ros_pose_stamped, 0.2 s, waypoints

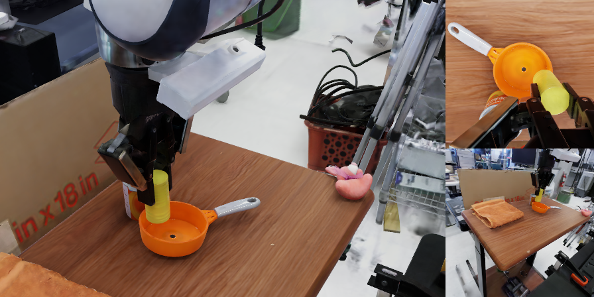R 608 11 104, 0 0 -100, -3 100 0, 30. Camera 251 411 491, 47 -71 -53, -84 -55 0
pose: {position: {x: 0.6076, y: 0.0109, z: 0.1040}, orientation: {x: 0.013, y: -1.000, z: 0.002, w: 0.002}}
gripper: {position: 0.0297}

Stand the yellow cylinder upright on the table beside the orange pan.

pose: {position: {x: 0.6011, y: 0.0184, z: 0.1026}, orientation: {x: 0.013, y: -1.000, z: 0.002, w: 0.002}}
gripper: {position: 0.0000}
